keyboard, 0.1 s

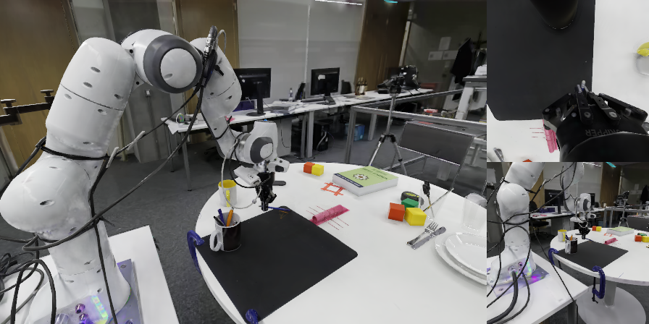R 67 519 829, -1 100 -2, -46 1 89, 7. Camera 578, -1 36 93, 100 3 0

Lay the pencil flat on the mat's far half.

> f6 x7
